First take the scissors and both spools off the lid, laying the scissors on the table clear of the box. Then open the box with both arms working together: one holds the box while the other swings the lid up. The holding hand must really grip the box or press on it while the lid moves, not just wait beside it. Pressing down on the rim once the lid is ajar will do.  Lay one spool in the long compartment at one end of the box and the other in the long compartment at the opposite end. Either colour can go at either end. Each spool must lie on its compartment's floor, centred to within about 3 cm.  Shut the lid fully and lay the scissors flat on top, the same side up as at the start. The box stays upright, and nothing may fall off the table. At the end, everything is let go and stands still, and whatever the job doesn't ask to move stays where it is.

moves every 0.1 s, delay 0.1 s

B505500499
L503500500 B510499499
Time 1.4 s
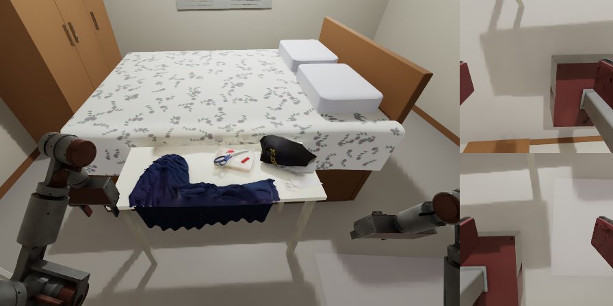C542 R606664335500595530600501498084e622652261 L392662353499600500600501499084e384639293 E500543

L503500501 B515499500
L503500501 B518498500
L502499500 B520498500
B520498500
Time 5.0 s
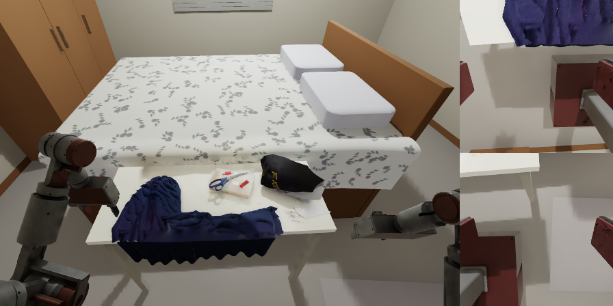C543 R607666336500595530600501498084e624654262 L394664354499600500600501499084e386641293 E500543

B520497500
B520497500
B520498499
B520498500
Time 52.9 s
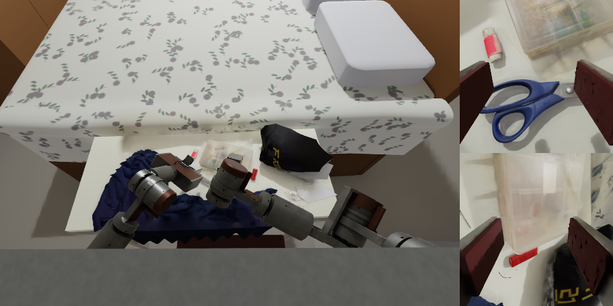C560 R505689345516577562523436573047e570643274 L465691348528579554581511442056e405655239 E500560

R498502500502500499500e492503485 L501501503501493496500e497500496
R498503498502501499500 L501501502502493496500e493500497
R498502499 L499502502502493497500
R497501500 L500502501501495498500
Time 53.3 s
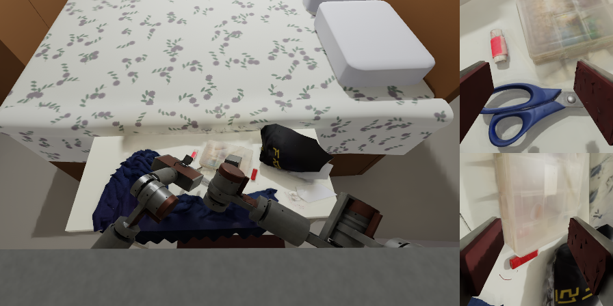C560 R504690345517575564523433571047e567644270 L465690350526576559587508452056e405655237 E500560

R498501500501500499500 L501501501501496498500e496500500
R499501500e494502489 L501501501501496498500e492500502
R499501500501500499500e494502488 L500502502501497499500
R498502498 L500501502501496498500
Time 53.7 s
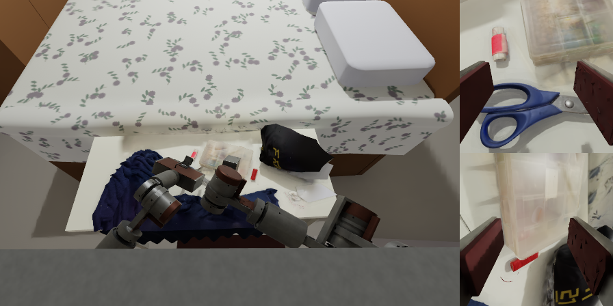C560 R503690345518573565522432570047e566644268 L465691350525575562590506457056e405655235 E500560

R498501499501500499500 L500501501501496497500
R499501500 L501502501501496498500e495500501
R499501500 L501502502501496498500e494500503
R498501500501500499500e495501492 L500501502501497498500
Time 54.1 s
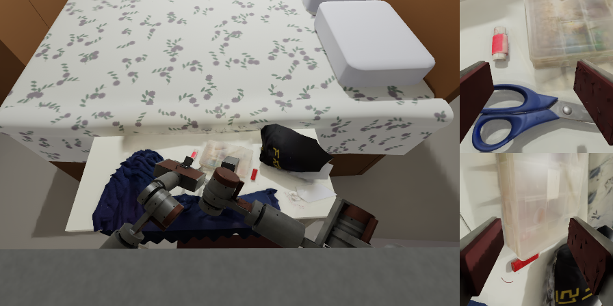C560 R503691345519573566522431570047e564644267 L466691351524573565593503463056e405655234 E500560

R498502500e494501491 L500501502501496498500
R498502498501500500500 L500502501501496498500
L501502501501496498500e495500502
Le493500506
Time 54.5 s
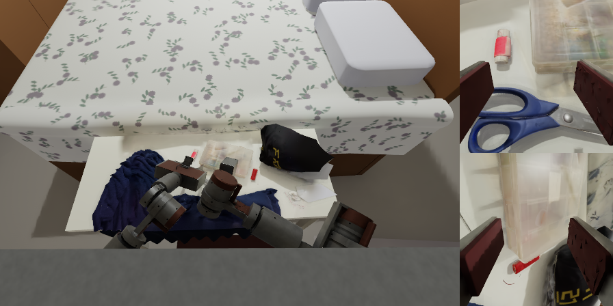C560 R502691345520571567521430568047e563644265 L466692352522571567595500469056e406655233 E500560

hold
hold
hold
R500506502
R500512502
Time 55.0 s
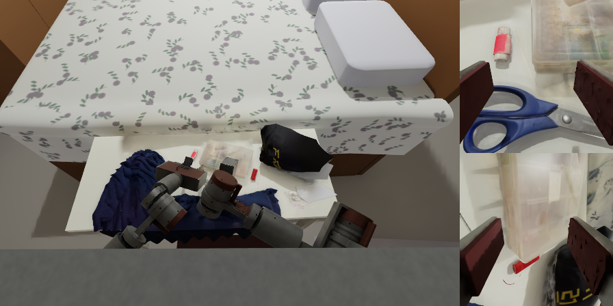C560 R502692345520571567521430568047e563644265 L466692352521571567595500469056e404655234 E500560

R500514502500501499500
R500514502
R501511505
R502508508
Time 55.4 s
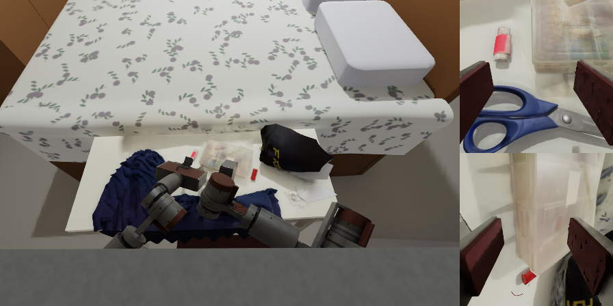C560 R502699346521572567521430568047e562644264 L466692352521571567595500469056e404655234 E500560

R503505511e499500499
R504503512e500500500
R503503508
R501502505
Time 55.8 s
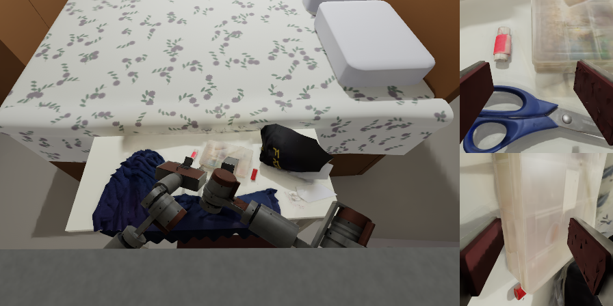C560 R503700350521571567522430568047e562643265 L466692352521571567595500469056e404655234 E500560

R501496502
R501492500
R500489500
R499487499
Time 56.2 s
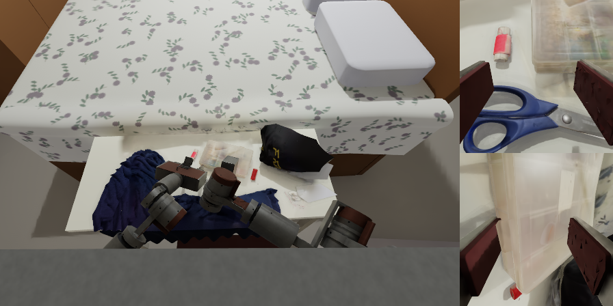C560 R503697350521571567521430568047e562643266 L466692352521571567595500469056e404655234 E500560

R500487499
R500487500
R500486501
R501486502
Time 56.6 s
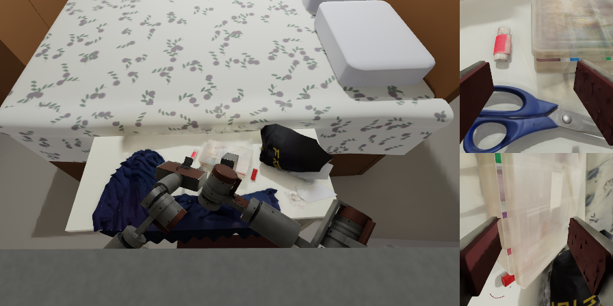C560 R503691350521571567521430568047e562643266 L466692352521571567595500469056e404655234 E500560

R501487502
R501487503
R501487504
R501488504
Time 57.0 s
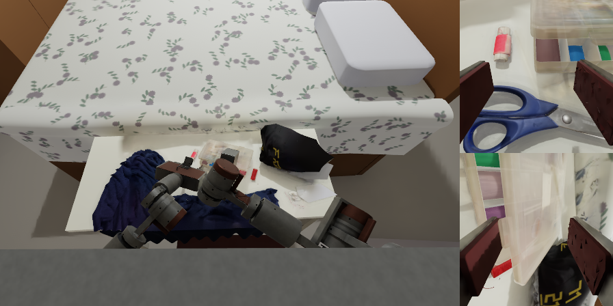C560 R503686352521571567521430568047e562642268 L466692352521571567595500469056e404655234 E500560

R502488505e505497512
R501493503e505498510
R501498502
hold
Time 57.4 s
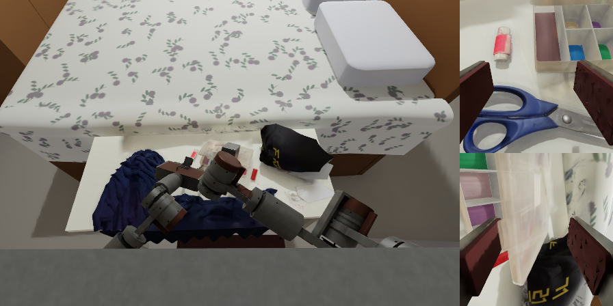C560 R504682354521571567521430568047e562641271 L466692352521571567595500469056e405655234 E500560

hold
L502501506500499500468
L504502511499499500468
L505501512500499500487
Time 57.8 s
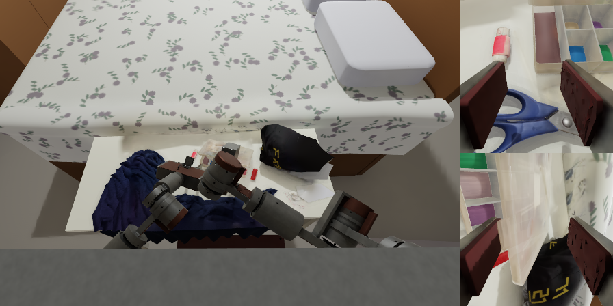C560 R504682354521571567521430568047e562641271 L467693354521571567595501470027e405655236 E500560

L504501511e496500516
L504501509e493500517
L503501509500499500500
L503501508
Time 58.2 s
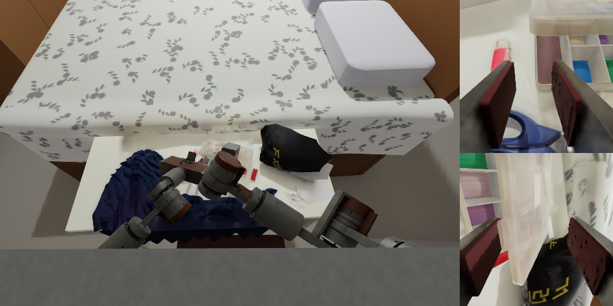C560 R504682354521571567521430568047e562641271 L468694358520571568596501471024e405655242 E500560

L503500507e496499513
L501500504e492499512
L500502504
L501504504
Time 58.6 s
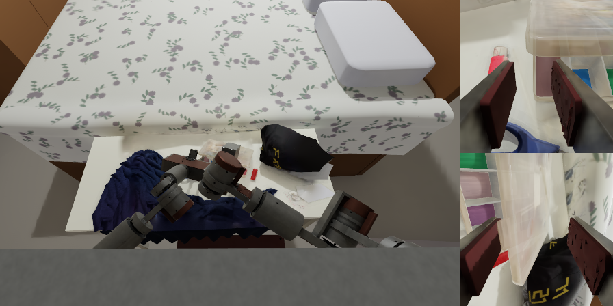C560 R504682354521571567521430568047e562641271 L469694360520571568596500472024e404655245 E500560

L502504503
L501504503
L501503503e493499509
L501502503e492499510
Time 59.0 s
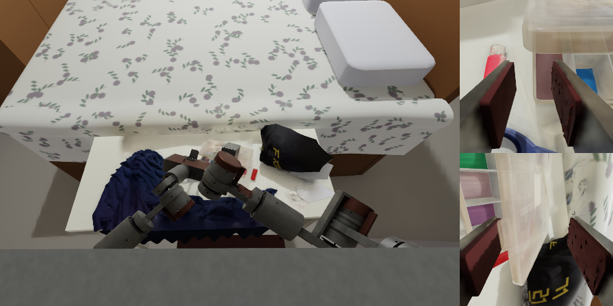C560 R504682354521571567521430568047e562641271 L470695362520571568596500472024e404654247 E500560

L500502503
L500502502
L500502502
L501502502
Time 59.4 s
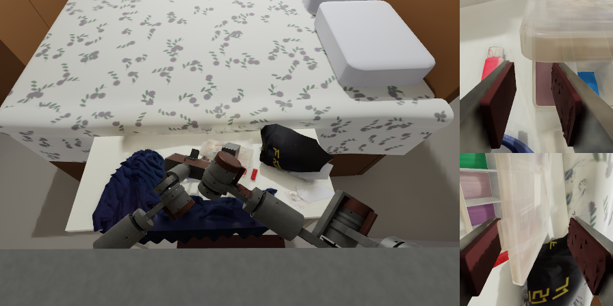C560 R504682354521571567521430568047e562641271 L470696363520571568596500471024e402654249 E500560

L501502501
L500502501e495499507
L500502502e494499508
L500502502
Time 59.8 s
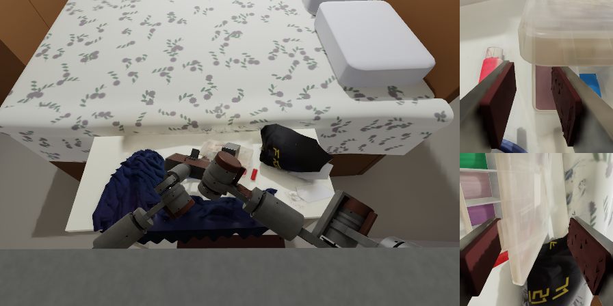C560 R504682354521571567521430568047e562641271 L470697363520571568596500472024e401654250 E500560

L501501502
L501501502
L500502501
L500502501
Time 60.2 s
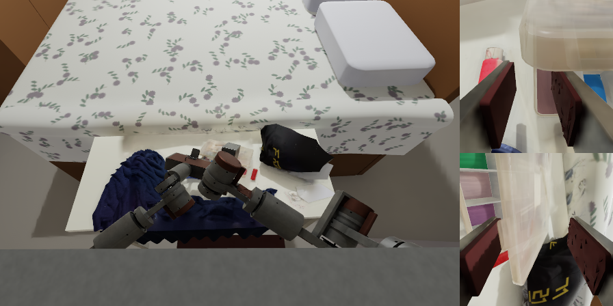C560 R504682354521571567521430568047e562641271 L470698364520571568596501471024e401654251 E500560

L501502501
L501501501
Le496499505
Le496499505
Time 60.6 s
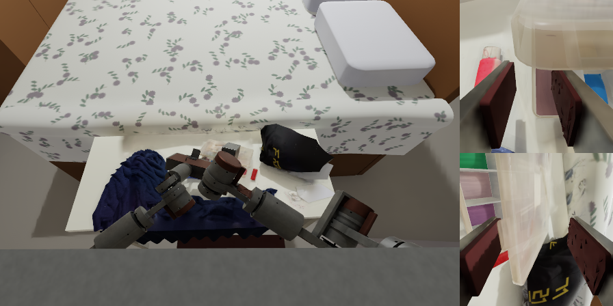C560 R504682354521571567521430568047e562641271 L471698365520571568596500472024e401654252 E500560

hold
hold
hold
L500500500500500500476
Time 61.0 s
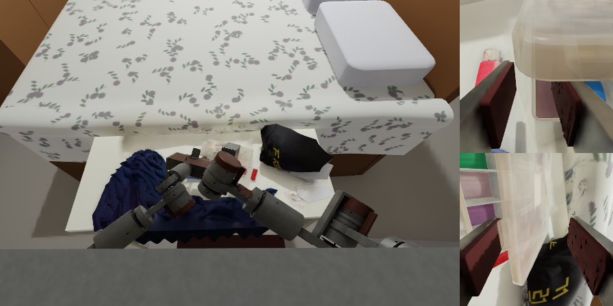C560 R504682354521571567521430568047e562641271 L471698365520571568596500472024e400654252 E500560

L500500500500500500476
L500500500500500500495
hold
hold
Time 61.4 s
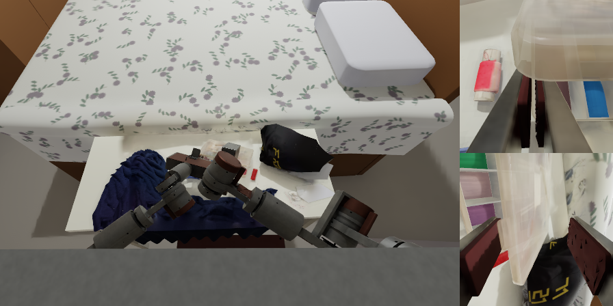C560 R504682354521571567521430568047e562641272 L471698365520571568596500472002e400654252 E500560

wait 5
R501495504
R502491508499499501500
R503490509
R503491509
R503492510497500501500e503493518
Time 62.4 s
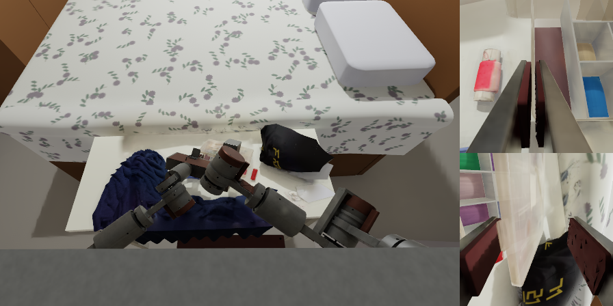C560 R505679356520572567521431569047e563640275 L471698365520571568596500472002e400654252 E500560

R504492511495500501500e504491523
R504491512495500501500
R503492511495500502500
R503492511495500502500
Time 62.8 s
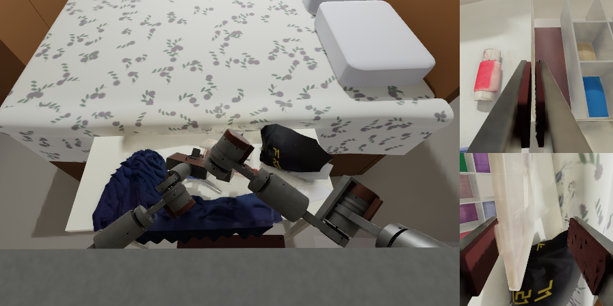C560 R506675361517577561522437574047e564637282 L471698365520571568596500472002e400654252 E500560

R503492511495501502500e503489520
R503493511495501502500e505488522
R504493513495500501500
R504494512495500501500
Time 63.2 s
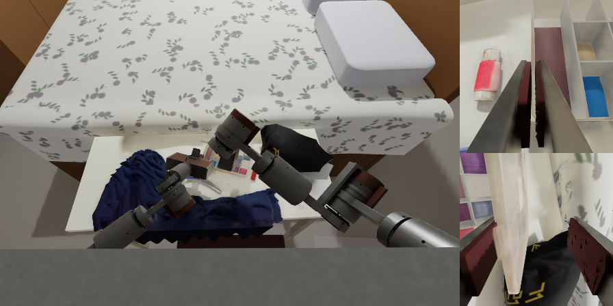C560 R507672366516582554524443579047e565632289 L471698365520571568596500472002e400654252 E500560

R504494512494500502500
R504494512494500502500
R504494512495500502500e505487519
R504495512495500502500e506486520
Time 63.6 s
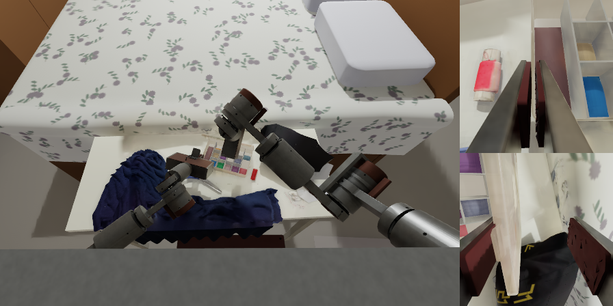C560 R509670371513587547525452584047e565628295 L471698365520571568596500472002e400654252 E500560

R504496513495500502500
R504497513495500502500
R504498513494500501500
R504497513494501501500
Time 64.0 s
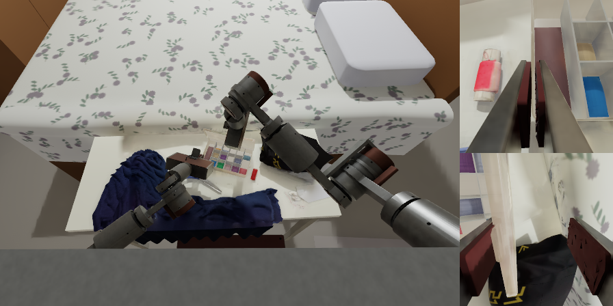C560 R511670376512591539526459587047e566623301 L471698365520571568596500472002e400654252 E500560

R504497513495501502500
R503499513495500502500
R504500513495500502500
R504500514495500502500
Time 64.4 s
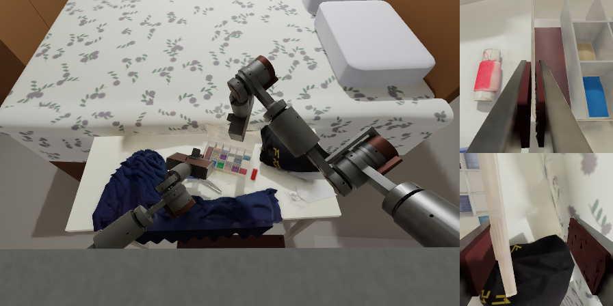C560 R513669382510594531528467590047e566617306 L471698365520571568596500472002e400654252 E500560

R504501513495500502500
R504500511496500501500
R503501510
R502501509499500501500
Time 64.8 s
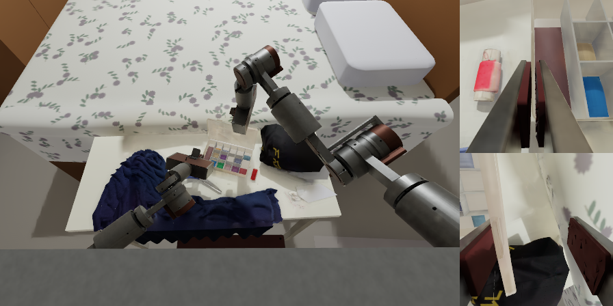C560 R515670387508596526528473592047e565612310 L471698365520571568596500472002e400654252 E500560

R502501507
R500500501
R498499496
R498499493
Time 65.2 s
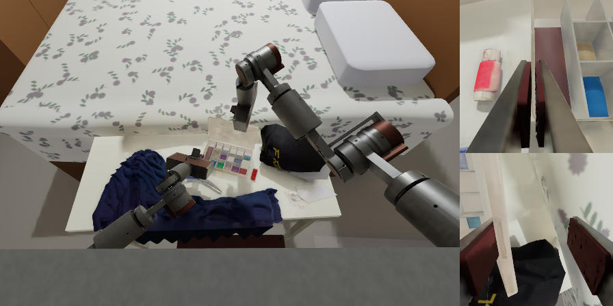C560 R515670388507596525528474592047e565611310 L471698365520571568596500472002e400654252 E500560

R498498492
R498498492
R498494493
R498490494
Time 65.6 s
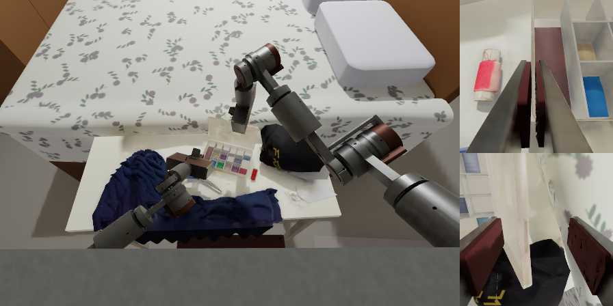C560 R513668384507597525528474593047e565612310 L471698365520571568596500472002e400654252 E500560

R499487498
R500487500
R500487501
R501487501
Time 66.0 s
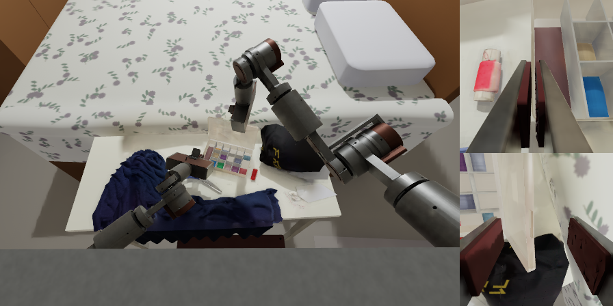C560 R514663384508597525528474593047e565612310 L471698365520571568596500472002e400654252 E500560

R501492500
R500498500e495499498
Re494499498
hold
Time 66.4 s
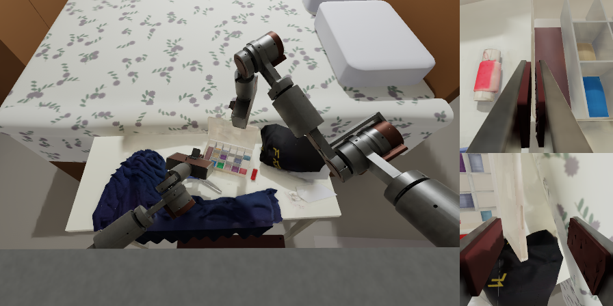C560 R514660384507597525529474592047e564611311 L471698365520571568596500472002e400654252 E500560

hold
hold
R501501495498500500519 L500496498500500500540
R503502489496500501519 L499492495500500500540
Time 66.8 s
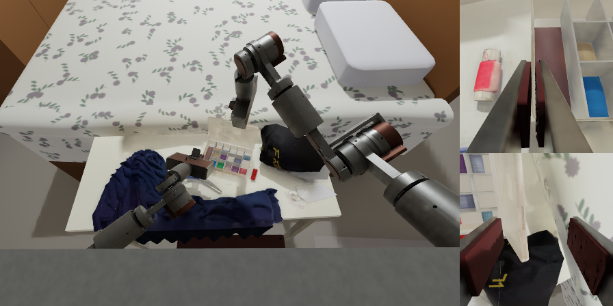C560 R514661383508597524529475592060e564611310 L470698364520571568596500472019e400654252 E500560

R504502487496500501505 L499491494500500500540
R504502487497500501500 L499492494500500500525
R504503487497500501500 L499494497499503502511
R504503487497500501500 L499496499498507504500
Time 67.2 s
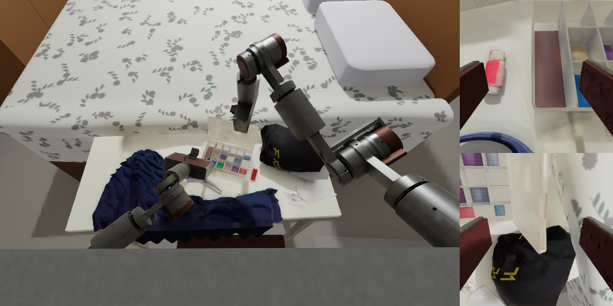C560 R515661377506598519529480594066e566614309 L470695362520572567595501470065e398654253 E500560

R504503487497500501500 L498496500498508504500
R504504487497500501500 L498497501498509505500
R504504487497500501500 L498499502497511506500
R503504487496500501500 L498499503497512506500
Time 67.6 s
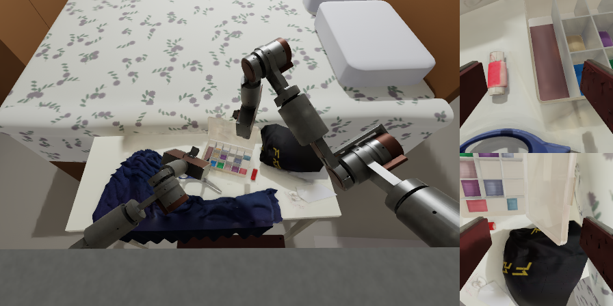C560 R517663372504599515529485594066e567617307 L469694362524576560590507456065e393652260 E500560

R503505488496500501500 L498499503497512506500
R504506489 L497499504497512506500e494493518
R504507488498500501500 L497500504497512506500e497494516
R503508489497500501500 L498500503497511506500
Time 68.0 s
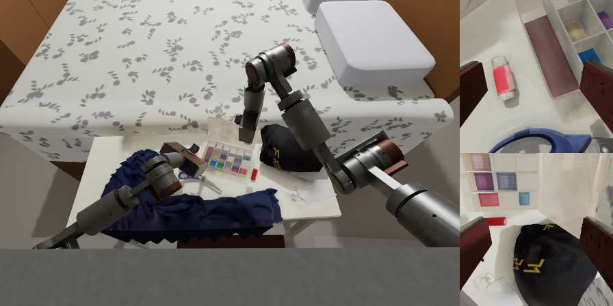C560 R518665366503599510529489595066e569620305 L468694363527581552579512439065e388648270 E500560

R503509490 L498499503497511506500
R503509490 L498499503496512506500
R503510490498500500500 L497499504496512506500
R503511492 L498499505497512506500e502492516
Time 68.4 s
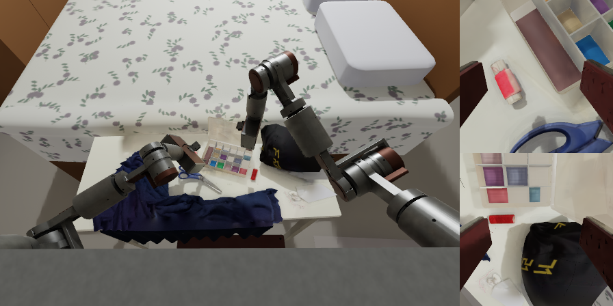C560 R519669362502600508529492595066e571623303 L467694364528586542565515425065e386644279 E500560

R503511492 L498500504497512506500e505494513
R503511492499500500500e509506497 L499499503497511505500
R503511492498500501500e509505499 L498499503497511506500
R503511493 L497500503497512506500
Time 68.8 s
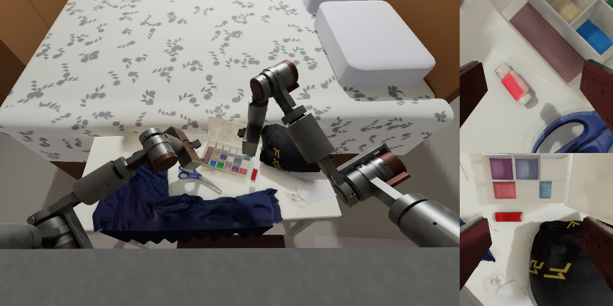C560 R521674359502600506528494596066e573626300 L466694365526591533548517414065e386639287 E500560

R502511493 L497499504497512506500e507491515
R503511492499500500500 L497499504497511506500e510493513
R503511492 L499499503496511506500
R502511492498500500500 L498499504497512506500
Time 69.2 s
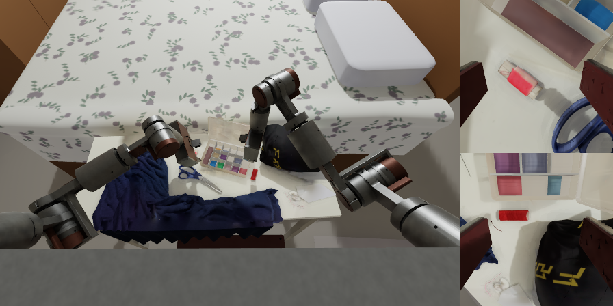C560 R522678356501600505528495596066e575629298 L464694366522595523530516406065e388635294 E500560

R503511492 L499499504497512506500
R503511493499500501500e510505498 L498500503497511506500e513492512
R503511492e510505498 L498499504497512506500e515493510
R503511493499500500500 L498499503496512506500
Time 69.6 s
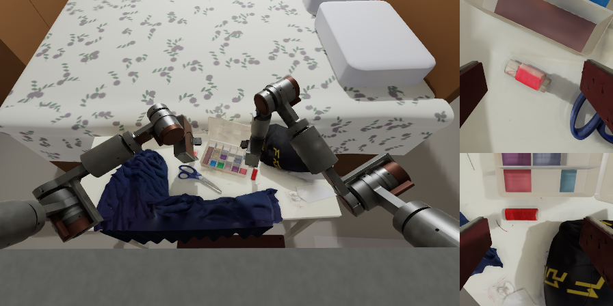C560 R523683352501600503528497596066e578631296 L463695367516598515510513401065e391630301 E500560

R503511492 L499498503497511506500
R502506495 L499499502499506503500
R501506496499500500500 L499499502498506503500e511498503
R501508495498500501500 L498500502497509505500e515496505
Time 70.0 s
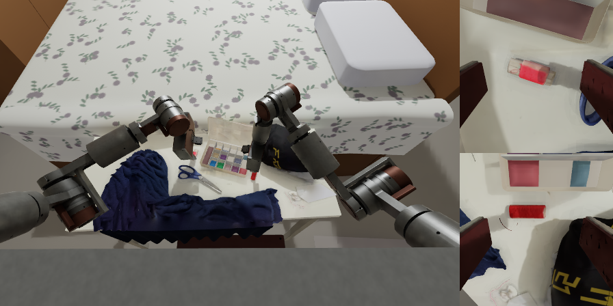C560 R523686350500600502528498596066e579633294 L462695368511599508495509401065e395626305 E500560

R501507496 L501499502498506503500
R501507497 L500499502499506503500
R501508497e506501501 L498500502498508504500
R501508498e506501502 L499500502498507503500
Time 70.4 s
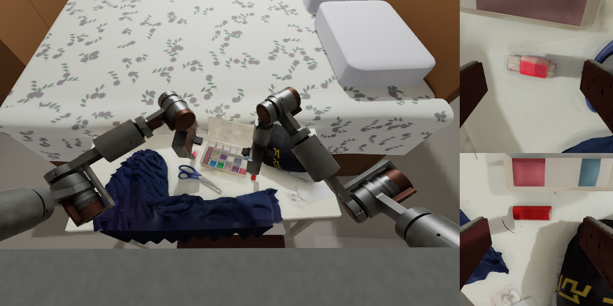C560 R523690348499600500528500596066e580634293 L461694369506600505484506401065e399624308 E500560

R501505499 L500499501499504502500e510500500
R501504499 L500500501499503502500e510502498
R501505500 L500502501499504502500
R500506500 L499502501499504502500
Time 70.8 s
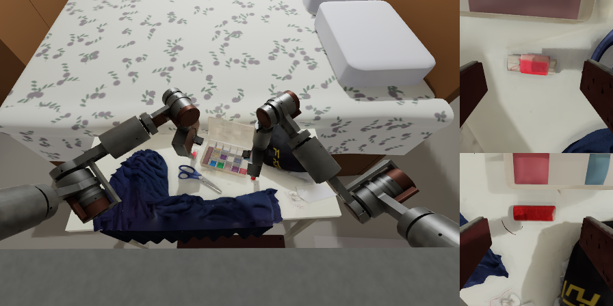C560 R524691348500600501528500596066e582635293 L461695370503600503477503403065e403622309 E500560

R500505500 L500501501499503502500
R500505500 L500501501499503501500
R500504500 L500500500499503501500
R500504500 L500500500499503502500
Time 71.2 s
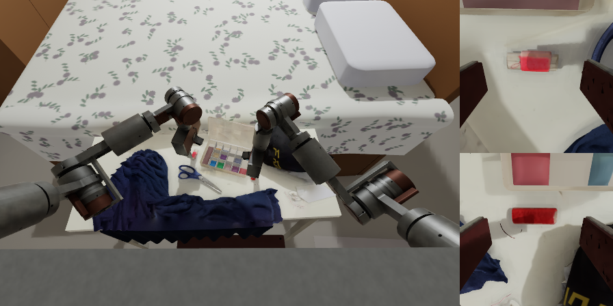C560 R524693348499600500528500596066e582635293 L461695370501600501473501404065e404621310 E500560

R500504500 L500501501
R500503499 L500501501500502501500e505502498
Re503498504 Le505503497
R500502500e504498504 L500501500
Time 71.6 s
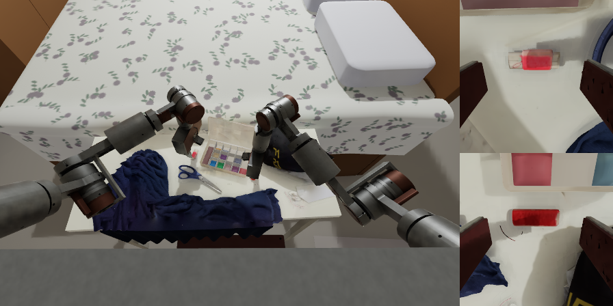C560 R524696347500600500528500596066e582635292 L461695371499600501470500405065e406620311 E500560

R500502501 L500502500
R500502501 L500502500
R500502500
R500502500 L500502500
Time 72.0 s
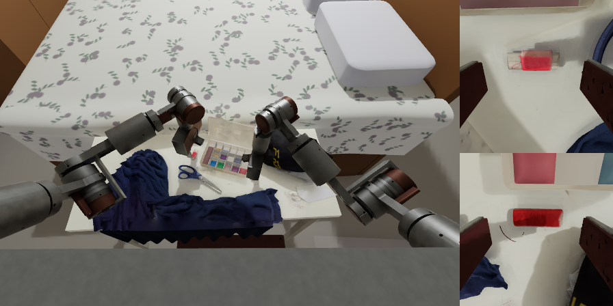C560 R524696347500600500528500596066e583635293 L461695371499600501470500405065e406621310 E500560

R500502500 L500502500
R500503500 L500502500
R500503500 L500502500
R500502501 L500502500
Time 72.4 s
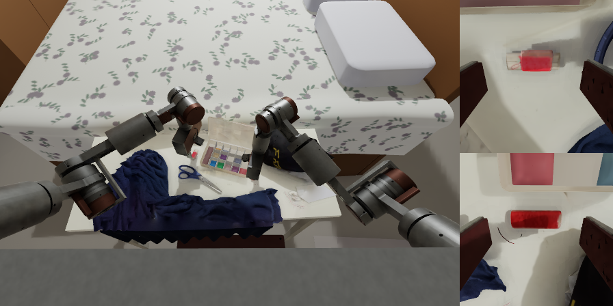C560 R524697348499600500528500596066e583635293 L461696371499600500470500405065e406621310 E500560

R500502500 L500502500
hold
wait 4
R500504500 L500504500
R501507500 L500507500
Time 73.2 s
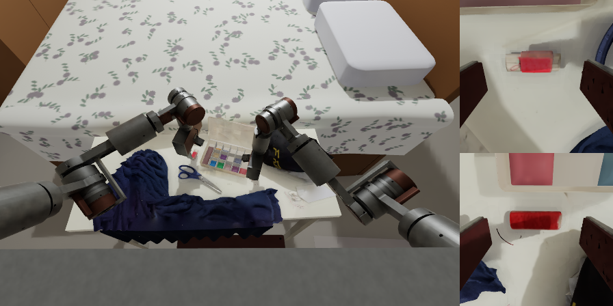C560 R524698348499600500529500596066e583636292 L461697371499600500470500405065e407621310 E500560

R501507500 L500507499
R500506500 L500506499
R500505500 L500506500
R501505500 L501505500
